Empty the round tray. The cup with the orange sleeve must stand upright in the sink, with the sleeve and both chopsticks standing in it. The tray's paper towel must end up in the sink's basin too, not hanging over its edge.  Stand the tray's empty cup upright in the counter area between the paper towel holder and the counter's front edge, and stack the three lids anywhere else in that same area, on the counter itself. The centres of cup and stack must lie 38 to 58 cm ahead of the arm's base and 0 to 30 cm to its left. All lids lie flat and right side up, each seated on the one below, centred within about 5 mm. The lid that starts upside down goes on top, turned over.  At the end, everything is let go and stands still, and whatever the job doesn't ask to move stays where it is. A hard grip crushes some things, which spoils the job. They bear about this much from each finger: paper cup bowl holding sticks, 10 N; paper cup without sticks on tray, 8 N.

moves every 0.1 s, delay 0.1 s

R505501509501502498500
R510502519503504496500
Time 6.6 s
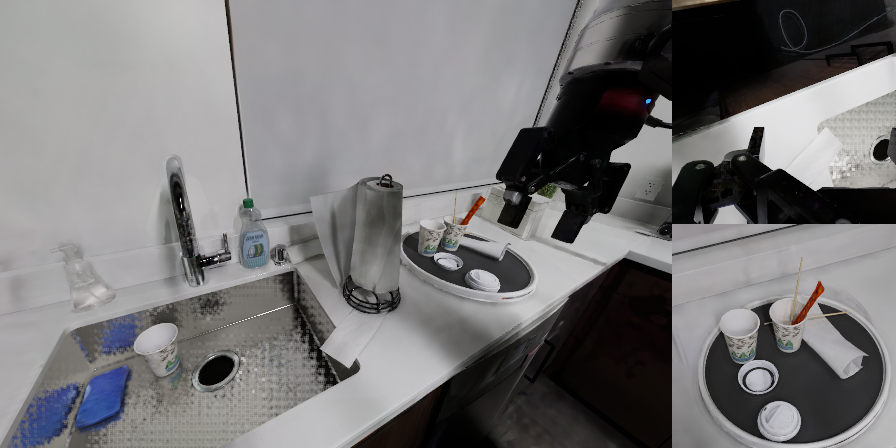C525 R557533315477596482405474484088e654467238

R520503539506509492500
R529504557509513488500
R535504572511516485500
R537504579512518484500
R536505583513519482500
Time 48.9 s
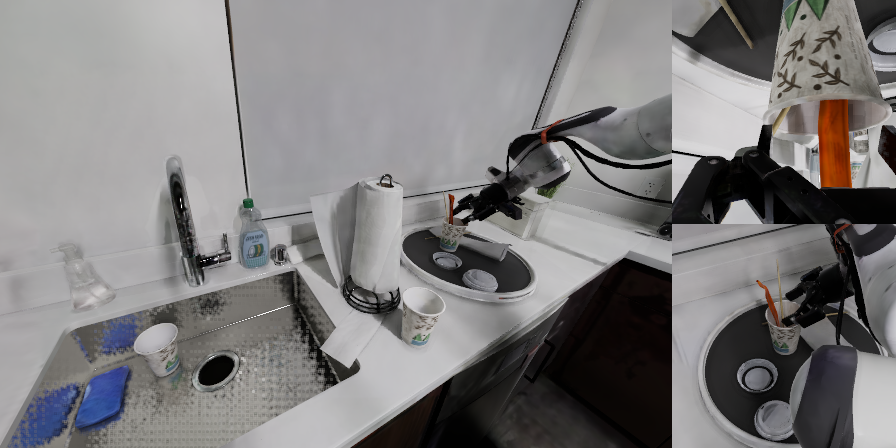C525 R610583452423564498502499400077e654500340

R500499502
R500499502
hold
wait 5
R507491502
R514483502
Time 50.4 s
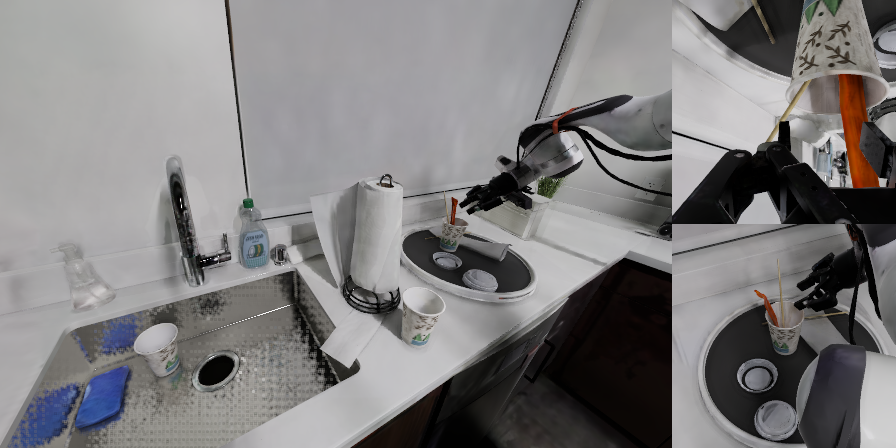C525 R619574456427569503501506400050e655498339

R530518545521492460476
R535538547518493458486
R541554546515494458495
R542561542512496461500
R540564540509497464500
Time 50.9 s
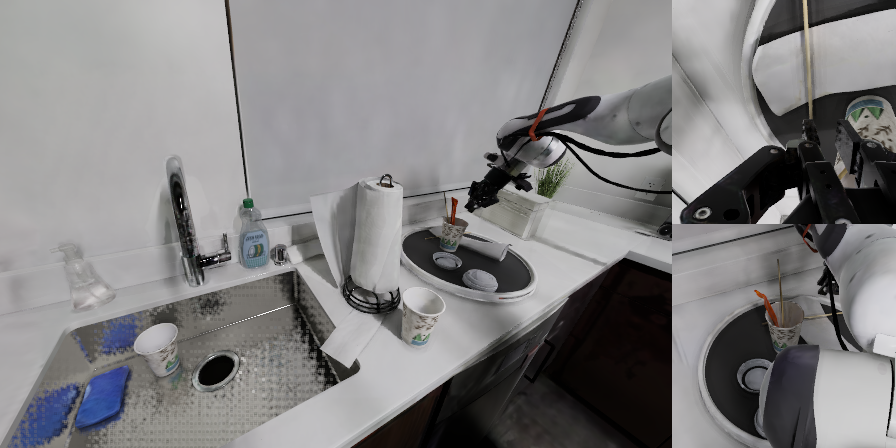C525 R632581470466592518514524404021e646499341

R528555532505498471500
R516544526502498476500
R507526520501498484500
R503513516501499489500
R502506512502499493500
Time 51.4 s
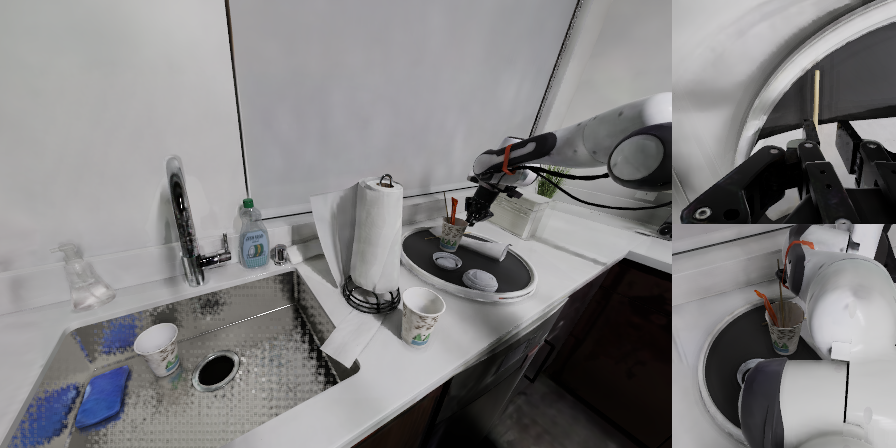C525 R640598477493597521523522405021e640509346

R503503509501499495500
R502503507501499495500
R501504506501499495500
R499505505500499496500
R498505504
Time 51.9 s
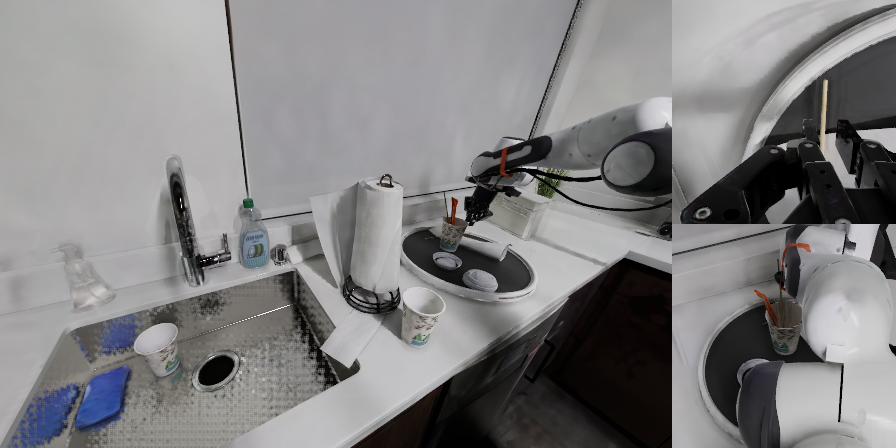C525 R641598479496597522524523406021e639511347

R499503503
hold
R502499499
R501498498
R500499497
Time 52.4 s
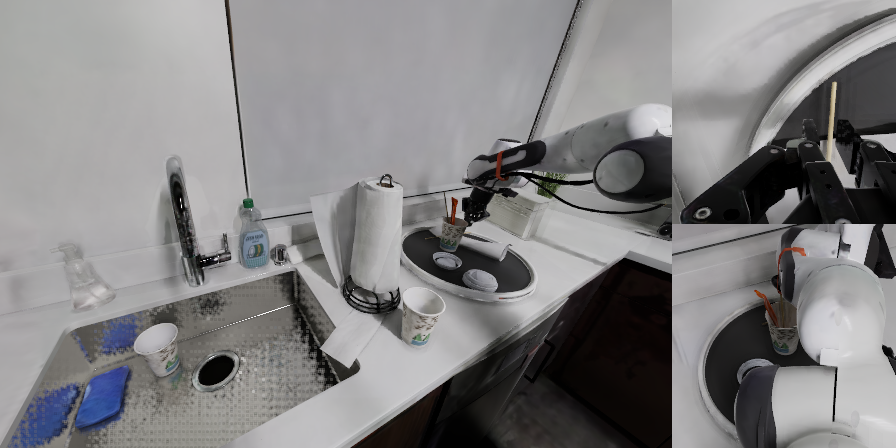C525 R641599481498597523525523406021e638514348

R500499497
R500500497
R500500498
R500499498
hold
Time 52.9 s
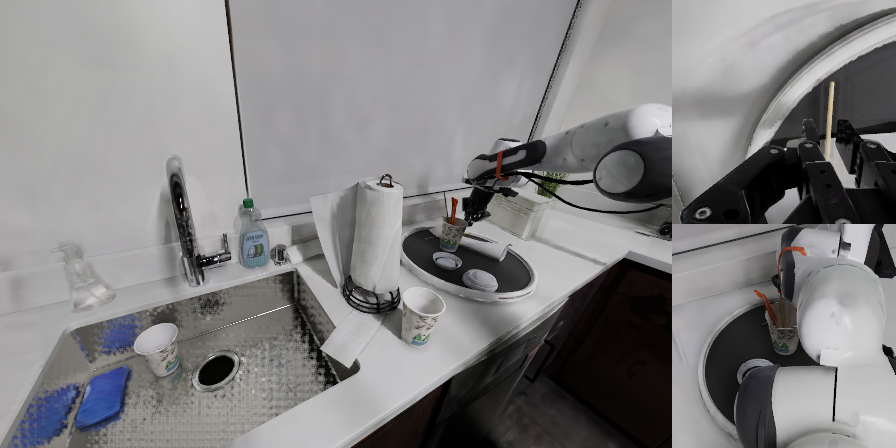C525 R641599480498597522525522406021e638514348

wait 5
R499499499
R498499498
R498507499
R498516499
R499524499
R500531500
R500530503
R500527506
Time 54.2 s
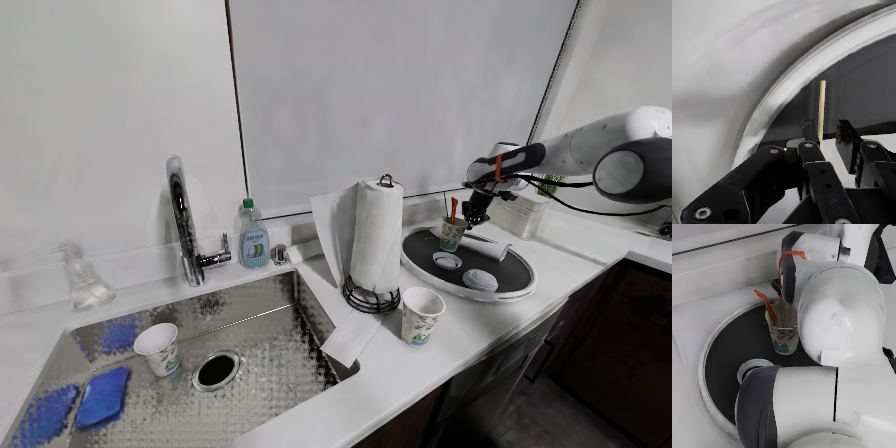C525 R640604478498598520525520405021e638514348

R501523507503500500500
R501519508503500500500
R501514508503500500500
R501510508503500500500
R500507508503500500500
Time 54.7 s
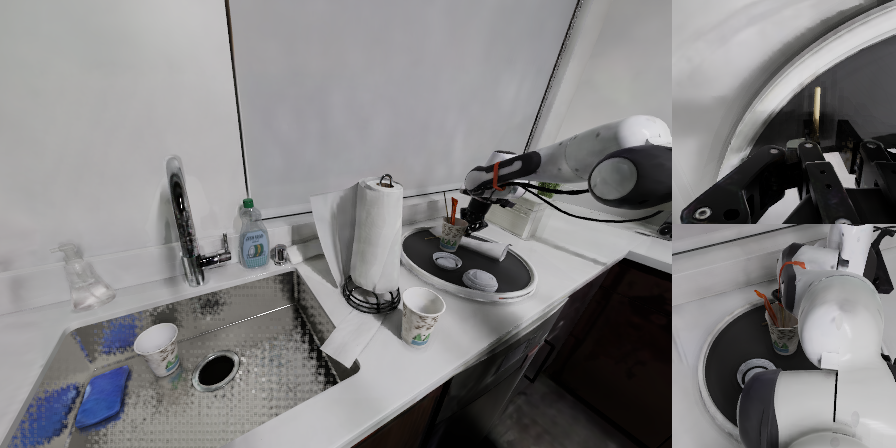C525 R640610478498598519525519405021e638517349

R500506508504500500500
R500505507
R500505505
R500503502
hold
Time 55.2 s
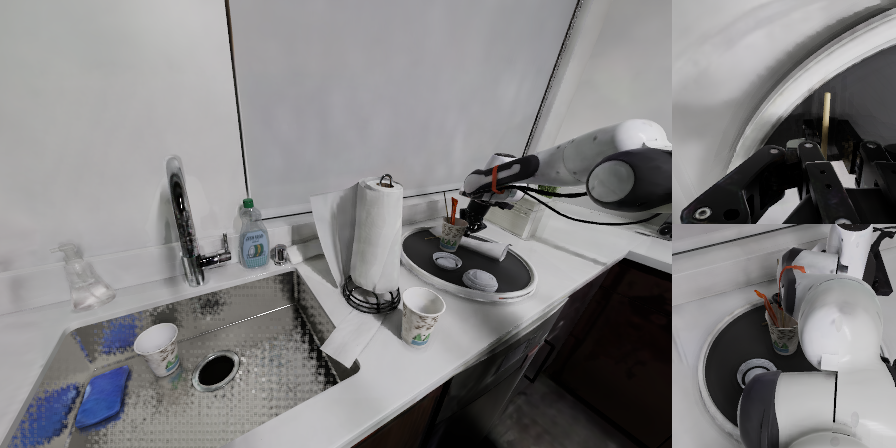C525 R640612480498597522524522406021e638518349

hold
hold
R500499500500499500478
R500500500500499500478
R500500500500499500482
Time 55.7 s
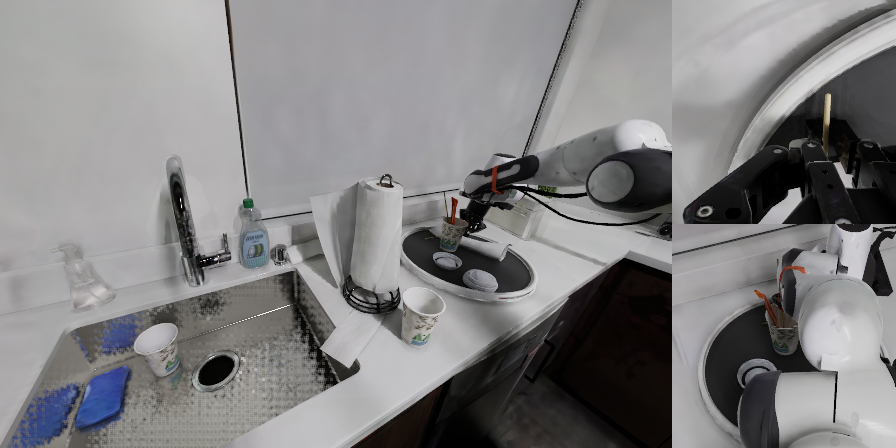C525 R640612480498597523524523406013e638518349

R500500500500499500492
hold
hold
hold
hold
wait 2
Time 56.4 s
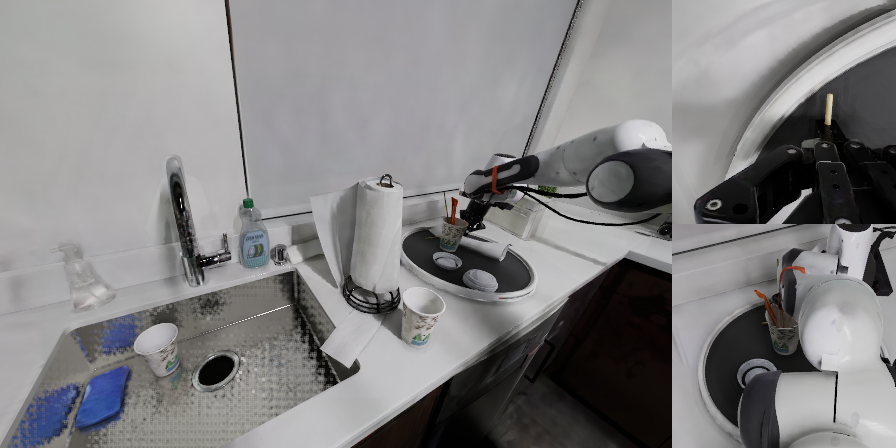C525 R640612480498597523525523406004e638518349

hold
R501489500
R502479499
R505467499500501498497
R508457498500501495497
R517442498501502487497
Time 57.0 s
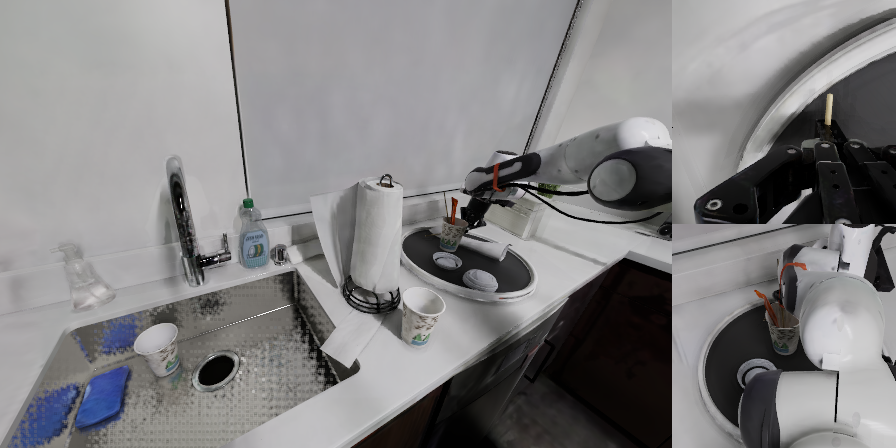C525 R641608482498597525525525406004e638517349

R526431497501503479497
R528420496502506473497
R525414494503507470497
R516410490504505467497
R510408487505502465497
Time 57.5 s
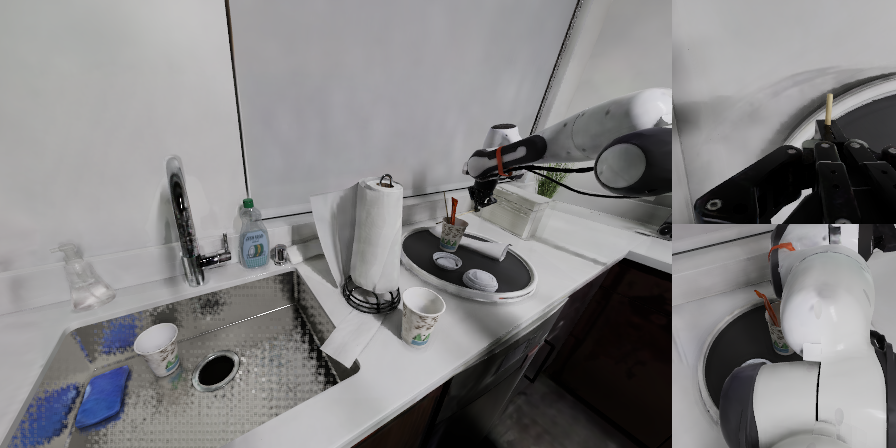C525 R649582485523592531532523408004e633508345

R501409482505500464497
R495411476504499464497
R486419470504498465497
R480427466504498465497
R472443463504498468497
